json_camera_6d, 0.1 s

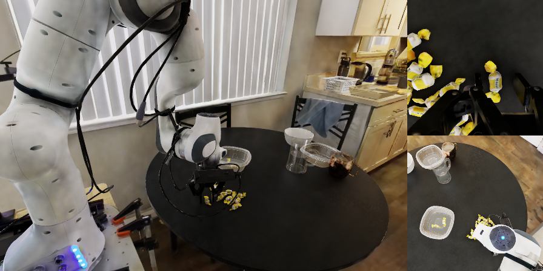R 13 247 838, 0 92 40, -99 6 -15, 42. Camera 583, 1 -91 -41
{"arm": {"position": [0.013, 0.247, 0.838], "rotation": [0.161, 0.394, -0.905, -0.987, 0.062, -0.149], "gripper": 0.042}}

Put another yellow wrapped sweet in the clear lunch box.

{"arm": {"position": [0.014, 0.247, 0.838], "rotation": [0.161, 0.394, -0.905, -0.987, 0.062, -0.149], "gripper": 0.042}}
